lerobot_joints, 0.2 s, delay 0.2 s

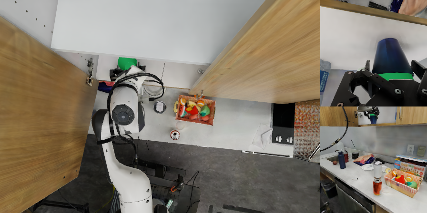R joints 21 26 -1 -65 1 135 -1, 794 296 561, 64 25 -73, -35 94 1, 88. Camera 584 93 1357, 8 3 -100, 25 -97 -1
{"j1.pos": 20.8, "j2.pos": 25.7, "j3.pos": -0.7, "j4.pos": -65.2, "j5.pos": 1.2, "j6.pos": 134.8, "j7.pos": -1.0, "grip.pos": 100}

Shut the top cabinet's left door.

{"j1.pos": 21.0, "j2.pos": 25.1, "j3.pos": -0.8, "j4.pos": -64.4, "j5.pos": 1.0, "j6.pos": 134.5, "j7.pos": -0.8, "grip.pos": 100}
